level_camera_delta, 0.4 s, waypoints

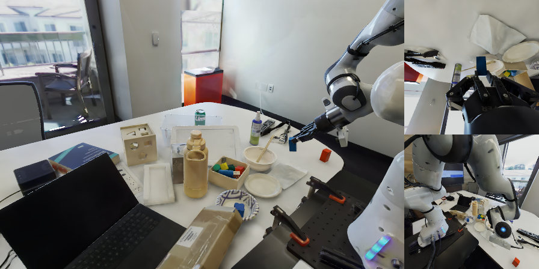R 423 477 869, -56 75 37, -51 4 -86, 30. Camera 632, 1 47 88, 100 -3 0

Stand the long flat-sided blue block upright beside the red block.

R569534531515536523470
